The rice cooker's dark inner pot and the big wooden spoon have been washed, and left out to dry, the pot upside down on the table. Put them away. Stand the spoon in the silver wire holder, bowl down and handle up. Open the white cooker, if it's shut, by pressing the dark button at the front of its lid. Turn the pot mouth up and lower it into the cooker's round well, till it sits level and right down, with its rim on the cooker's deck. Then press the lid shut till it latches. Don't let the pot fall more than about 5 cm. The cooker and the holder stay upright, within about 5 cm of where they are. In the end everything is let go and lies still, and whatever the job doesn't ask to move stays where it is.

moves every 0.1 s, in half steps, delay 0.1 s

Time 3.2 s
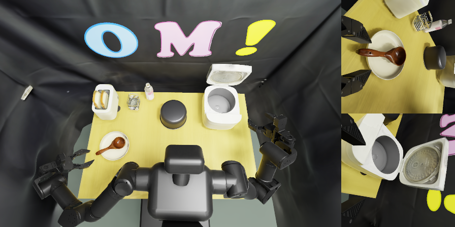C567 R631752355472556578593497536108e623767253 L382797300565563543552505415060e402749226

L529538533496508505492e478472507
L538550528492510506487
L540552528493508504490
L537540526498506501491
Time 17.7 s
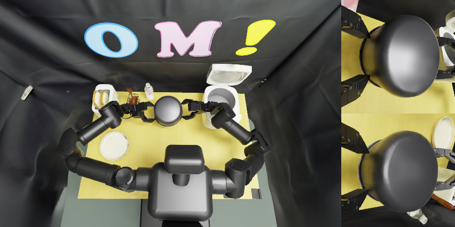C567 R524781374433570523495465593081e626750296 L480783371564570532509534407083e388719287

R495438460546486529500 L535428470552522480500
R497440459548486526500 L537432468553522479500
R498444461549484523500 L535436470552524480500
R496446462548482521500 L534438468550526481500
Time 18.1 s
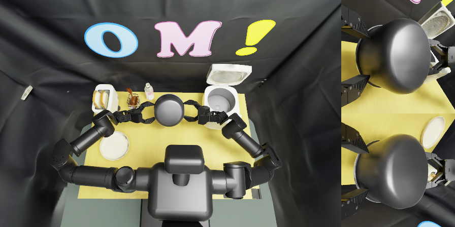C567 R525769370420545539497433574082e634751280 L483770368576546546504567426084e385718276

R495452467549480520500 L533444473551526483500
R494456470550478517500 L529452476552526485500
R495462474550478514500e484526491 L529456478552528487500
R493464478550478514500e473536503 L527458479551528490507
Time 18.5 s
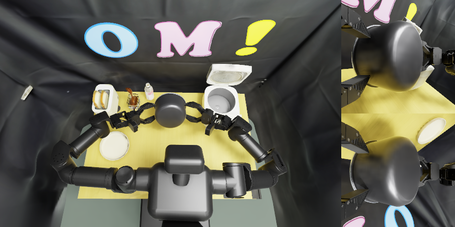C567 R526760366411521540497410543082e636751275 L485760365586521546501590457085e385719277

R493462478549478513500 L526458481552528492500
R494458480552476509500 L526452481552530492500
R493458483553476508500 L525454483552530494500
R493460486554476505507 L522458486553528496500
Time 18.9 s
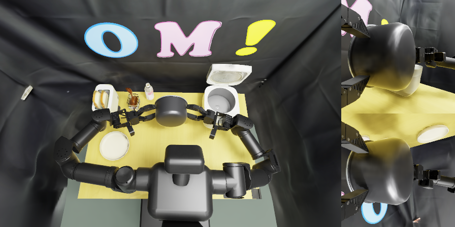C567 R526754363405503530498400506083e631756280 L487754363594503534499600494086e386720283

R491464489554474502500 L520462487552528499500
R490466492553476501500 L520464487553528501500
R491466494554478498500 L518464488553526503500
R490466492554476498500 L518464491554524505500
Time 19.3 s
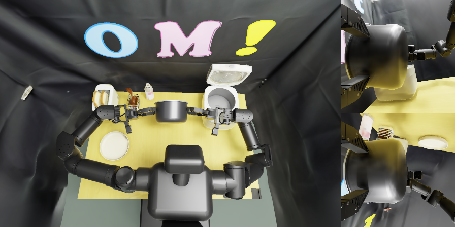C567 R526750361401498513498406467083e624757290 L488751361599498516497595532086e388719288

R488468493553476493500 L514468493555524507500
R487470494552476492500 L512472489552526509500
R481476493552476487500 L504476492550526514500
R477488494551474483500e508450545 L494484499551526519500
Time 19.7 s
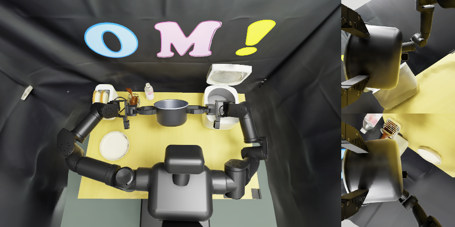C567 R525748362400505497499424435083e621753300 L488749360600505499497576565086e389718292

R474494493550474478500e508444545 L491486501549526520500
R472498494550474474500 L488488503548524521500
R471502496549476472500 L486490504548522526500
R470502498549478472500 L488496501548520528500
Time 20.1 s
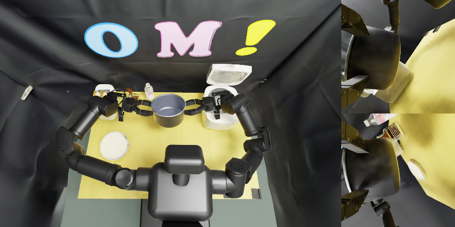C567 R521750363405527486499451413083e621743308 L482751362595528489496549587086e390715293

R468510499544478468500 L486504500544518531500
R464518500542478465500 L483512499540516536500
R460528505539480462500 L479522502535512539500
R458536506538482460500 L479532502534510540500
